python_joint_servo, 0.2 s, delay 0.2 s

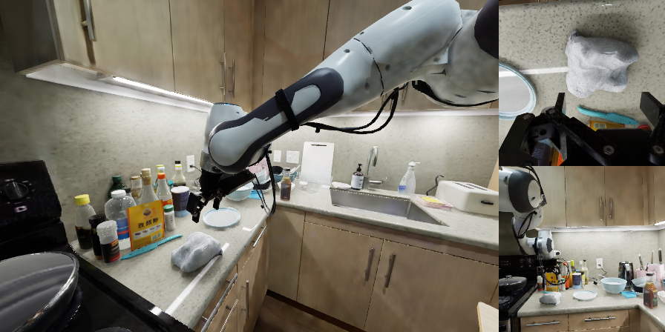R joints 4 34 18 -90 -14 138 6, 721 243 169, 25 8 -97, -37 93 -2, 87. Camera 268 438 434, 76 -62 -21, -63 -77 3
arm.servo_j([0.066, 0.586, 0.311, -1.579, -0.250, 2.403, 0.102])
arm.gripper.move(0.087)

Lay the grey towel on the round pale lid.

arm.servo_j([0.038, 0.683, 0.365, -1.471, -0.275, 2.337, -0.264])
